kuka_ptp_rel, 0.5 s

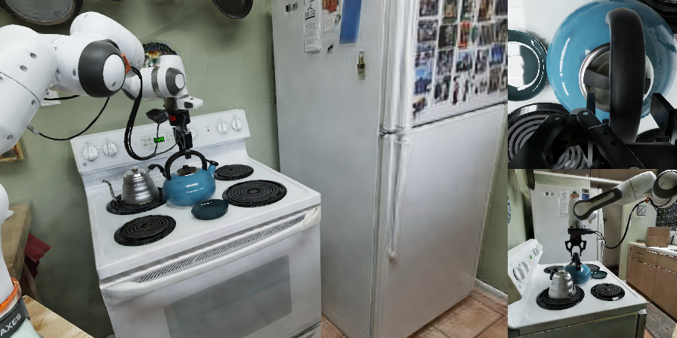R joints 6 46 17 -67 -13 113 52, 726 227 174, 0 0 -100, 48 88 0, 57. Camera -103 -606 516, 79 51 -35, 52 -85 -8

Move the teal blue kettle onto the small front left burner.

PTP_REL {A1 -0.10, A2 -0.13, A3 0.16, A4 0.36, A5 0.18, A6 -0.52, A7 -0.16}
GRIP(0.1)
